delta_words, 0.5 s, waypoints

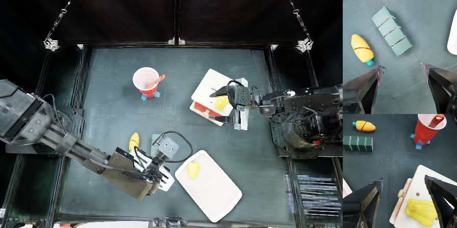R 128 605 248, -81 56 17, 8 -19 98, 62. L -74 685 79, 1 92 38, 80 22 -55, 60. Camera 778, -1 94 35, 100 1 0

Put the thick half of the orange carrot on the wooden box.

R left 83 down 42 near 20 tipnear 9 ccw 36 tipright 2 close 1 L left 89 down 26 away 21 tipaway 19 ccw 21 tipright 17 close 1
